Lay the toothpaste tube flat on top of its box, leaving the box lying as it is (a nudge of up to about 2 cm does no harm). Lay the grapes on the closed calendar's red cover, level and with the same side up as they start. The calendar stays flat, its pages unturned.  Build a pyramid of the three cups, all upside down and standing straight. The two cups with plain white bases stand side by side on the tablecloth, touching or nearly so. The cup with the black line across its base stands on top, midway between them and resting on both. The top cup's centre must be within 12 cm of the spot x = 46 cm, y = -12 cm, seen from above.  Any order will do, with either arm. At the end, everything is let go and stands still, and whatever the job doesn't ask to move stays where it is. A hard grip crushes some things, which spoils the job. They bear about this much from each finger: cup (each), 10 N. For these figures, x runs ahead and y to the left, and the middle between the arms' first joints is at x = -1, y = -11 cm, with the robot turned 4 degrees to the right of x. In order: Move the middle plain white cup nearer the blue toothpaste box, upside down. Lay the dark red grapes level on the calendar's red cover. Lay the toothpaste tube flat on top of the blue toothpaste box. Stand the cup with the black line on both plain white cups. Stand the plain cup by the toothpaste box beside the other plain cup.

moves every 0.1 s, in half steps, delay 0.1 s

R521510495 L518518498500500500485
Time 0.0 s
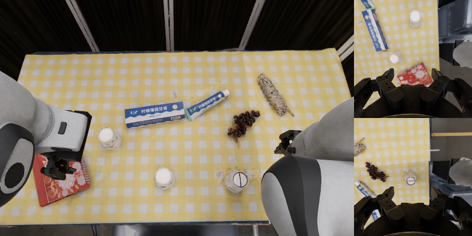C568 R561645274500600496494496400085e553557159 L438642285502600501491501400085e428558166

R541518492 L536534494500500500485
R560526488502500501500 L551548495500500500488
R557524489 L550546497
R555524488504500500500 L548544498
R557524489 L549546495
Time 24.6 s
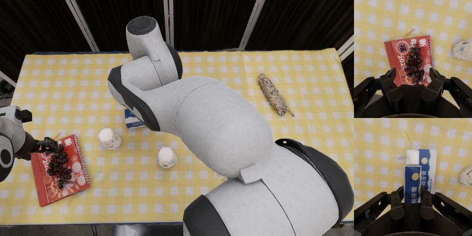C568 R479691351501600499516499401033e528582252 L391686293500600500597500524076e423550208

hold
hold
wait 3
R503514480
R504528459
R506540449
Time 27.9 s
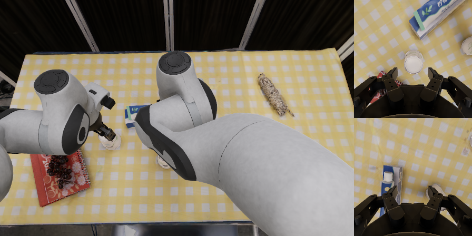C568 R501688321501600499530499405070e541560230 L436689314500600500586500449070e432552222

R544502455500490500500 L496502500
R547502453502490501500
R549502454500488500500 L504500501
R551502455500488500500
R549500454499490502500
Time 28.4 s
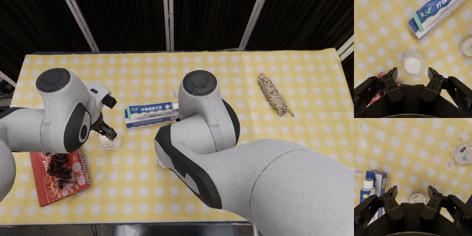C568 R514688309501600499540499408070e546555221 L436689314500600500586500449070e432553223

R549500454501490503500
R550502452502488501500
R549502454502488501500
R546502455500490500500
R548500456500490500500
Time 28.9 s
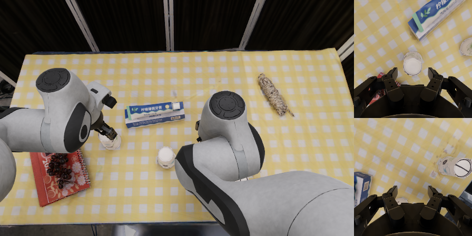C568 R527689297501600500549499413070e551552210 L436689314500600500586499449070e432553223

R548502456500490500500
R551502455502490501500
R551502455502488501500
R551500455500488500500
R546502457500490500500
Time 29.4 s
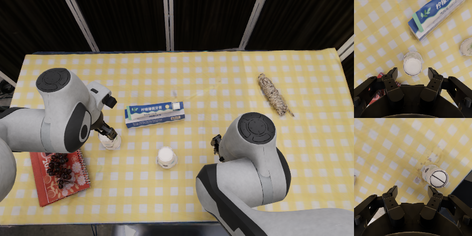C568 R539689286501600500558499418070e555550200 L436689314500600500586499449070e432553223

R538500465500492500500
R529500472500494500500
R516500487
R515500488
R516500487500498500500
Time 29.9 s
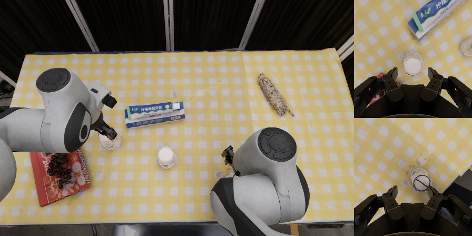C568 R546689280501600500561499421070e557550193 L436689314500600500586499449070e432553223

R519500483
R514500486
R510500489500498500500
R512502490
R515500488
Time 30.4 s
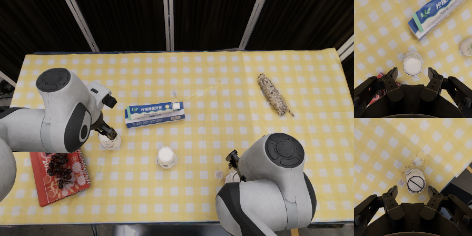C568 R549690277501600500562499422070e558550190 L436689314500600500586499449070e432553223

R512500490
R507500494
hold
hold
hold
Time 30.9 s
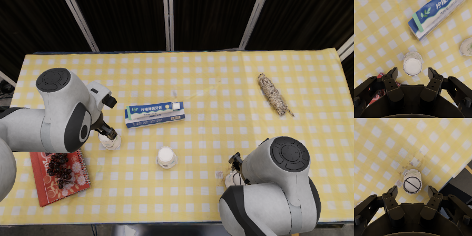C568 R551690275501600500562499422070e558550191 L436689314500600500586499449070e433553225

R500522500 L500522500
R500544500 L500544500
R500558500 L500558500
R499552502 L500552500
R497534501 L499532502
R497526501 L499524502
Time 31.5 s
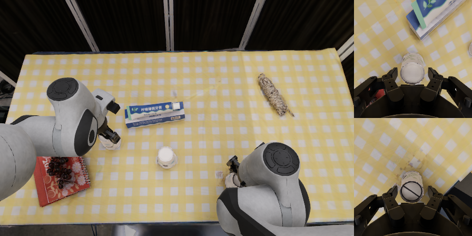C568 R551701275501600500562499422070e557550202 L436701313500600499586499449070e434556232

R497514501 L499514502
R497508501 L500508500
R497504501501498503486 L500502500502500501486
R497504501499498502486 L500502500502500501486
R500502500500500500489 L498502499502500501490
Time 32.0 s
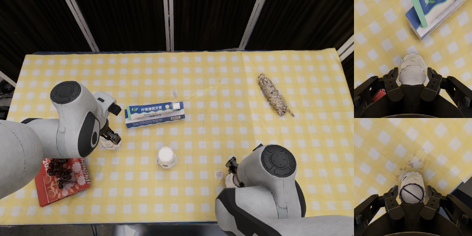C568 R551703275500600500563500422057e556551205 L436703314500600500586500449057e435556234

hold
R498480499 L506482496
R498462499 L512466491
R499442497 L530460481500512500500
R501438496 L542468473498522499500
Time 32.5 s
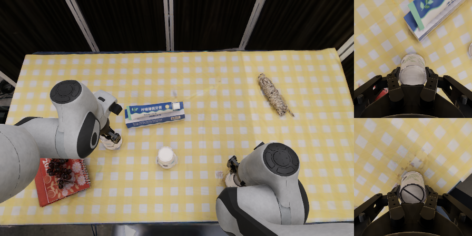C568 R551696276500600500563500422056e557550200 L439698312500600500584500445056e435555230

R501464496 L547484470500530500500
R501490498 L546488474500536500500
R501508498 L542492473500536500500
L544496473500536500500
L544498473500536500500
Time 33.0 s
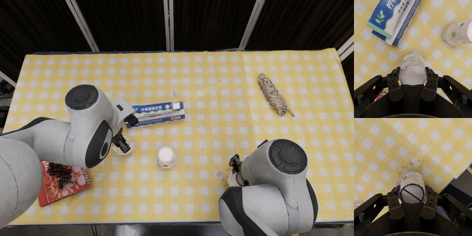C568 R551692275500600500563500422056e558550192 L452695305500600499562499421056e436553223

L546498474502536501500
L541498477502534501500
L535500479500528500500
L525500484500522500500
L519500488500516500500
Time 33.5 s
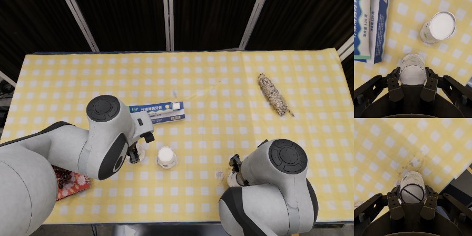C568 R551692275501600500563500422056e558550191 L462696300500600500536500407056e437552221

L517498487501510498500
L514498490501508498500
L512498491500508500500
L512498491500508500500
L514498492502508501500
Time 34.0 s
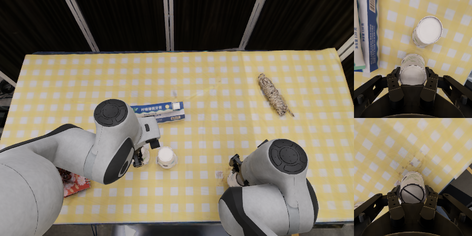C568 R551692275501600500563500422056e558550191 L466696298500600499528499404056e438552220

L512498491500506500500
L507498494
hold
hold
hold
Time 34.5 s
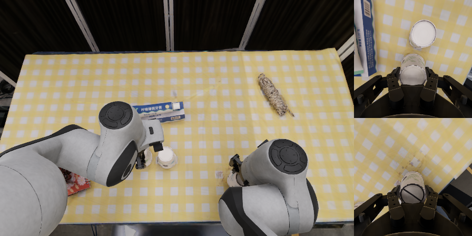C568 R551692275501600500563500422056e558550191 L468696297500600499526500403056e438552220

hold
hold
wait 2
L509514499
L519528501
L519534501
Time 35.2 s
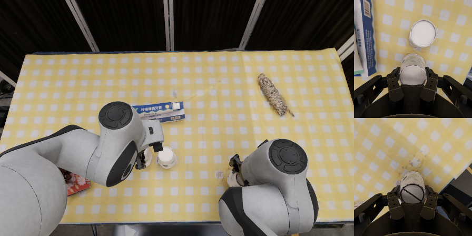C568 R551692275501600500563500422056e558550191 L469698296500600499525499403056e439552221

L512530502
L503516503
L503512503
L501510503
L501506503
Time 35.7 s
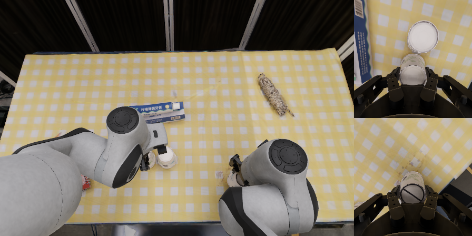C568 R551692275501600500563500422056e558550191 L470702296500600499526499403056e441554226

L501504503
L501502503
L501502503502502501514
L501502503502502501514
R483494505500498500500 L502486501500500500511
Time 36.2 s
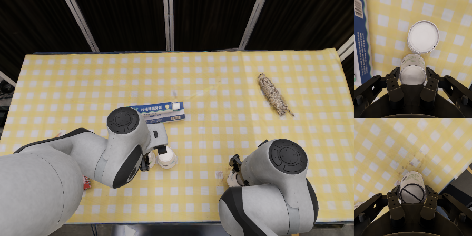C568 R551692275501600500563500422056e558550191 L470702297500600500525500403069e441554225

R467490509500494500500 L502470501
R446484514499488502500 L494448504
R441484515499482502500 L488440504
R441484517497478501500 L472446511
R441486515498480499500 L464454517
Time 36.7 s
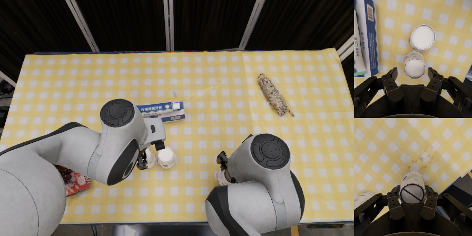C568 R539688278501600501573500431056e557550192 L468691298500600500525500403070e437551218

R441486517497480501500 L456466522
R441486517499478502500 L452470521
R441484517499478502500 L449476522
R441484517498480499500 L446478525
R439484514497480501500 L445484527
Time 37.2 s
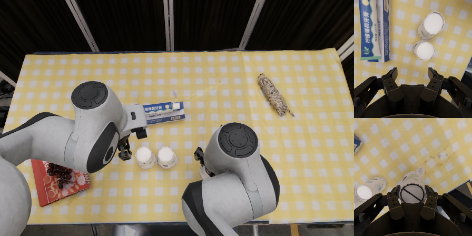C568 R523684282501600501585500447056e555550195 L455684304500600500526500403070e433550213

R441486517497478501500 L446488525
R441486515499478502500 L448490526
R441486515498480499500 L447490528
R441484515497480501500 L447490529
R441484517497478501500 L445490527
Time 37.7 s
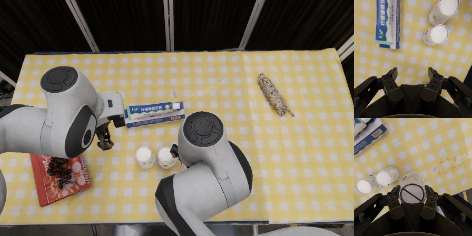C568 R508680286501600501594499466056e552550199 L441681311500600500526500403070e431551215

R441486517499478502500 L445490527
R439486514498478499500 L445490527
R441488517498478499500 L445488529
R442488519498480499500 L447490528
R466494511499488502500 L470494517
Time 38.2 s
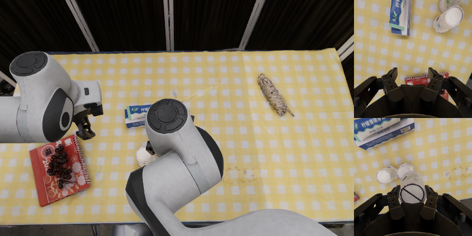C568 R493676290501600501599500485056e548551204 L426678318500600500525500403070e430551218

R472496507498490499500 L476496513
R470496506500488500500 L476494514
R460496511500488500500 L465492519
R474500507498492499500 L479496511
R485506505498494499500 L497500503
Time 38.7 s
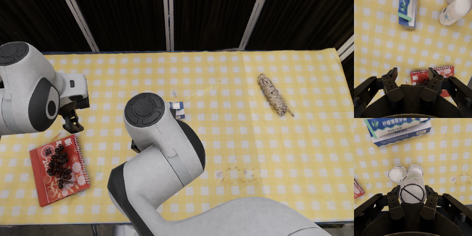C568 R486675292501600501600499494056e545552208 L419676321500600500525500403070e429552220

R485506505 L504502501
R482508504499496502500
R483508506
R485508505500496500500
R483508505
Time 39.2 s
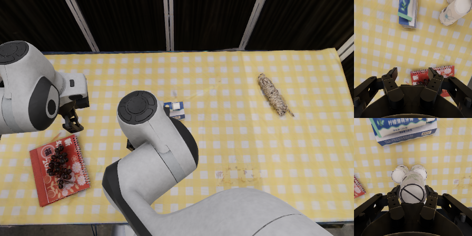C568 R482676293500600501600500497056e543553211 L420677321500600500525500403070e429552221

R483508505500496500500
R490504505
R495502502
hold
hold
